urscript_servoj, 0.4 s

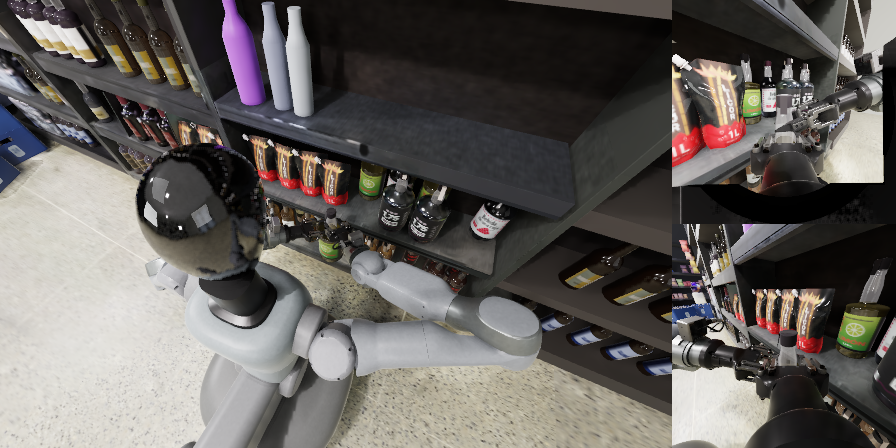R joints -116 -29 72 139 94 3 21, 421 8 589, 60 72 -35, 76 -64 0, 41. L joints 61 -43 -7 -138 -46 29 -6, 417 -3 563, 69 -70 -19, -71 -71 2, 40. Camera -107 -260 1367, 54 25 -80, 42 -91 0
servoj([-2.0269, -0.5050, 1.2628, 2.4250, 1.6401, 0.0494, 0.3613]) # right
rq_move(148) # right
servoj([1.0598, -0.7437, -0.1160, -2.4136, -0.8008, 0.5069, -0.0975]) # left
rq_move(150) # left

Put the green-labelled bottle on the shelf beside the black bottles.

servoj([-1.6851, -0.2025, 1.3600, 2.4704, 1.8703, -0.3077, 0.2532]) # right
rq_move(255) # right
servoj([0.5259, -0.8138, 0.0763, -2.4551, -1.2081, 0.7231, -0.4062]) # left
rq_move(255) # left
